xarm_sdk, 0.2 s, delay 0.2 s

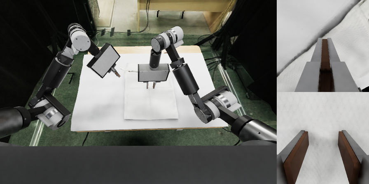R 527 -75 27, 0 0 -100, 3 -100 0, 30. L 573 104 69, -1 -42 -91, 76 -60 27, 0. Base. Head 0 60. Camera 136 0 650, 50 -1 -87, 0 -100 1
right.set_servo_cartesian([526.8, -75.2, 27.1, 179.8, -0.1, 1.6])
right.set_gripper_position(340)
left.set_servo_cartesian([573.4, 104.0, 68.6, 163.5, 18.8, 46.3])
left.set_gripper_position(0)
base.move(0.0, 0.0, 0.0)
head.move(0.0, 60.1)

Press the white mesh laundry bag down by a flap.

right.set_servo_cartesian([536.0, -64.9, 41.4, 181.2, 1.4, -5.6])
right.set_gripper_position(331)
left.set_servo_cartesian([574.9, 95.7, 64.4, 164.5, 19.9, 49.9])
base.move(-0.1, -0.2, 0.0)
head.move(0.0, 60.0)
